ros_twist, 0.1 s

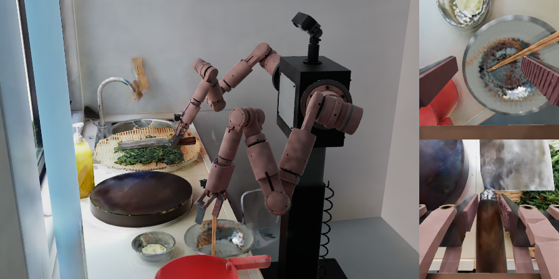R 463 -184 141, 49 2 -87, 6 -100 1, 29. L 391 449 125, 28 2 -96, -63 -75 -20, 81. Camera 521 1713 844, -10 -93 -34, -99 11 0

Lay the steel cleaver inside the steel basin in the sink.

right_twist: {linear: {x: 0.019, y: -0.277, z: -0.003}, angular: {x: 0.03, y: 0.03, z: -0.09}}
right_gripper: {position: 0.000}
left_twist: {linear: {x: 0.000, y: 0.000, z: 0.000}, angular: {x: 0.00, y: 0.00, z: 0.00}}
left_gripper: {position: 0.081}
